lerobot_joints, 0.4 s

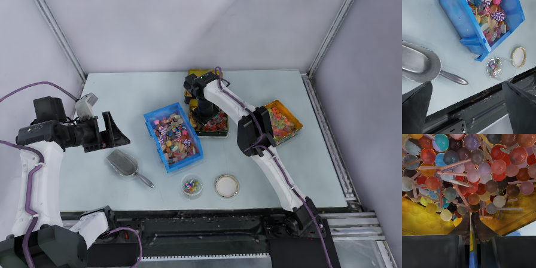R joints 35 153 145 -83 6 86, 404 -3 38, 6 -9 -99, -78 -62 1, 1. L joints 17 61 60 -60 38 5, 232 267 224, 55 -50 -67, -15 -85 50, 84. Camera -142 16 859, 53 -2 -85, -3 -100 1
{"right_j1.pos": 35.4, "right_j2.pos": 152.7, "right_j3.pos": 145.2, "right_j4.pos": -82.7, "right_j5.pos": 6.4, "right_j6.pos": 86.4, "right_grip.pos": 1, "left_j1.pos": 16.6, "left_j2.pos": 61.4, "left_j3.pos": 60.2, "left_j4.pos": -59.6, "left_j5.pos": 38.2, "left_j6.pos": 5.4, "left_grip.pos": 99}

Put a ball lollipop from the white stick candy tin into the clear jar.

{"right_j1.pos": 36.1, "right_j2.pos": 134.0, "right_j3.pos": 135.4, "right_j4.pos": -77.9, "right_j5.pos": 7.0, "right_j6.pos": 86.5, "right_grip.pos": 0, "left_j1.pos": 16.6, "left_j2.pos": 61.4, "left_j3.pos": 60.2, "left_j4.pos": -59.6, "left_j5.pos": 38.2, "left_j6.pos": 5.4, "left_grip.pos": 100}
